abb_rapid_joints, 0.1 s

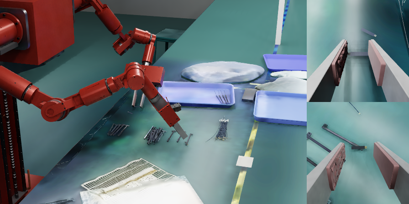R joints 154 -92 -110 -53 28 81 -14, 605 -120 52, 46 32 -83, 57 -82 0, 36. L joints -115 -61 144 -115 -60 65 31, 356 139 26, 1 -70 -72, -100 -1 0, 27. Camera 970 -1670 831, -27 88 -39, 96 29 0
T_ROB_R: MoveAbsJ [153.5,-92.2,-110.5,-53.2,27.6,81.3,-13.8], vmax, fine, tool0;
T_ROB_R: g_MoveTo 36.2;
T_ROB_L: MoveAbsJ [-114.9,-61.0,143.9,-114.8,-60.1,65.0,31.1], vmax, fine, tool0;
T_ROB_L: g_MoveTo 26.6;

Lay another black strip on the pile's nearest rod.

T_ROB_R: MoveAbsJ [150.4,-90.5,-108.1,-63.2,26.8,88.3,-12.9], vmax, fine, tool0;
T_ROB_R: g_MoveTo 34.2;
T_ROB_L: MoveAbsJ [-117.3,-64.9,144.5,-112.6,-56.4,65.3,25.4], vmax, fine, tool0;
T_ROB_L: g_MoveTo 0.0;
